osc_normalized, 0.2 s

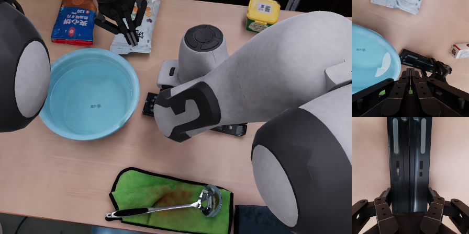R 444 8 23, -1 0 -100, 100 -8 -1, 58. L 540 174 184, -34 -35 -87, 44 -88 18, 1. Camera 60 -1 888, 39 6 -92, 15 -99 0

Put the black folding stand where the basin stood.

[0.001, 0.001, 0.001, 0.000, 0.000, 0.000, 0.58, 0.000, -0.001, -0.003, 0.010, -0.004, 0.005, 0.98]
